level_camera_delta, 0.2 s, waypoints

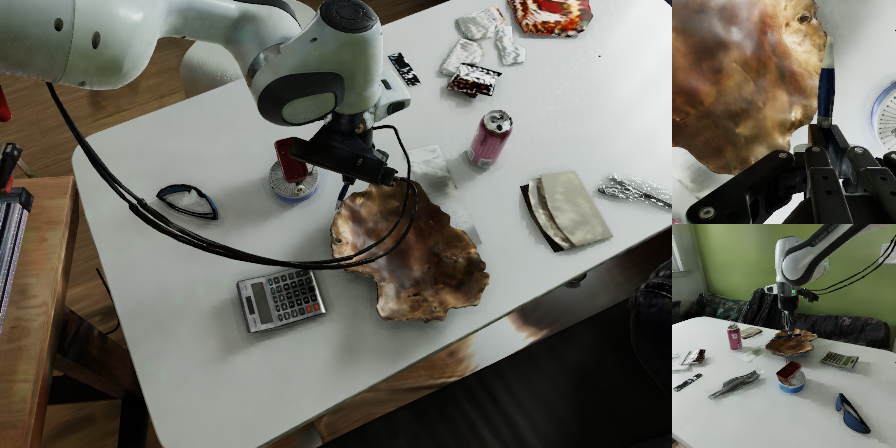R 27 753 476, 3 100 -3, -93 4 38, 10. Camera 897, 0 89 45, 100 0 0

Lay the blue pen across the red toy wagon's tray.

R459491525501527500490
